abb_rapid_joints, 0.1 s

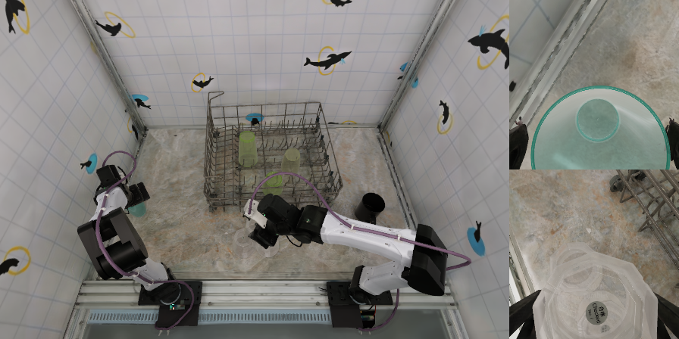R joints 64 78 59 -32 1 -1, 166 24 174, 30 54 -79, 90 -44 3, 70. L joints 30 88 53 -26 -1 0, 309 494 90, 40 25 -88, 52 -85 -1, 95. Camera -171 15 971, 57 2 -82, 0 -100 -2
T_ROB_R: MoveAbsJ [64.1,78.3,58.9,-32.3,0.7,-0.5], vmax, fine, tool0;
T_ROB_R: g_MoveTo 70.4;
T_ROB_L: MoveAbsJ [30.0,88.4,53.1,-26.4,-0.7,0.2], vmax, fine, tool0;
T_ROB_L: g_MoveTo 94.9;

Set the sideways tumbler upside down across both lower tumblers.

T_ROB_R: MoveAbsJ [64.7,78.3,56.9,-29.9,1.1,0.0], vmax, fine, tool0;
T_ROB_R: g_MoveTo 64.8;
T_ROB_L: MoveAbsJ [29.8,88.5,53.4,-26.5,-0.5,-0.1], vmax, fine, tool0;
T_ROB_L: g_MoveTo 95.8;
